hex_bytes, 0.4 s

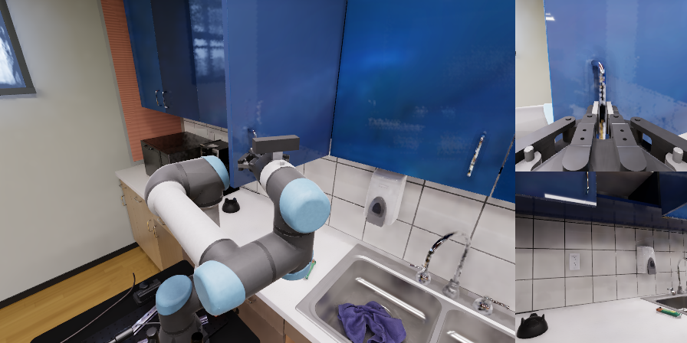R -5 206 615, -29 0 96, 96 0 29, 7. Camera 872, 0 38 92, 100 0 0

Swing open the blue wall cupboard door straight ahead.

8018197C78107FA7F7FFF
